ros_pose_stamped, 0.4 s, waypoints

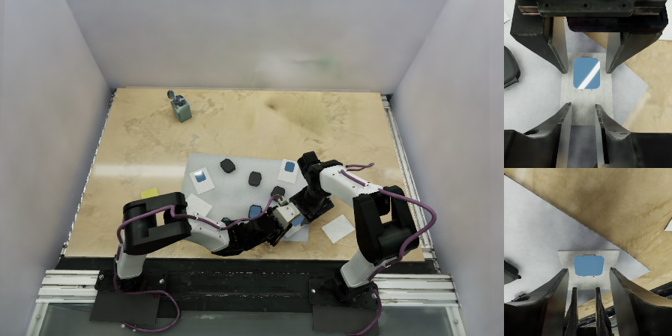R 226 -181 24, 0 1 -100, -78 -62 0, 47. L 192 -132 26, 55 -70 -46, -78 -62 0, 24. Camera -156 -34 966, 50 1 -86, 6 -100 2
right_pose: {position: {x: 0.2260, y: -0.1809, z: 0.0241}, orientation: {x: -0.901, y: 0.434, z: 0.004, w: 0.003}}
right_gripper: {position: 0.0474}
left_pose: {position: {x: 0.1919, y: -0.1317, z: 0.0262}, orientation: {x: 0.769, y: -0.373, z: 0.468, w: 0.226}}
left_gripper: {position: 0.0240}

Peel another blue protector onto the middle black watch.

right_pose: {position: {x: 0.2263, y: -0.1804, z: 0.0175}, orientation: {x: -0.900, y: 0.436, z: 0.002, w: 0.004}}
right_gripper: {position: 0.0468}
left_pose: {position: {x: 0.1876, y: -0.1289, z: 0.0115}, orientation: {x: 0.766, y: -0.372, z: 0.471, w: 0.229}}
left_gripper: {position: 0.0237}
